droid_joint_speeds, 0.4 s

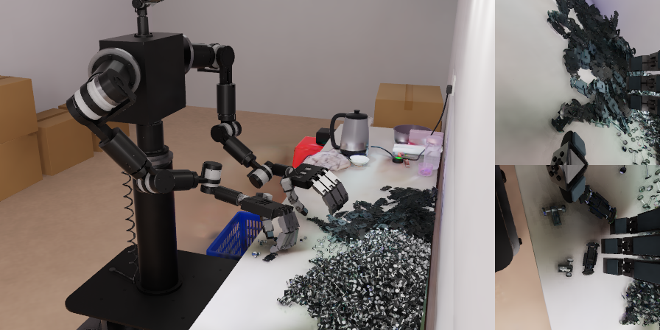R joints 122 -97 -138 -42 -74 69 89, 463 -96 26, -7 -10 -99, -66 75 -3, 55, tips -109 -58 136, -125 -132 133, -92 -140 136, -68 -159 128. L joints -90 -86 -96 58 -145 -44 -3, 556 130 60, 32 13 -94, 94 3 33, 99, tips -110 48 141, -147 159 133, -122 180 134, -97 199 125. Camera 932 -1682 907, -32 88 -34, 94 34 0

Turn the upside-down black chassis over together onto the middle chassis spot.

[0.08, -0.08, -0.10, 0.33, 0.00, 0.01, 0.26, 0.53, 0.006, -0.004, -0.002, 0.001, 0.002, -0.006, 0.000, 0.000, 0.000, 0.000, 0.000, 0.000, 0.00, 0.00, 0.00, 0.00, 0.00, 0.00, 0.00, 0.14, 0.000, 0.000, 0.000, 0.000, 0.000, 0.000, 0.000, 0.000, 0.000, 0.000, 0.000, 0.000]
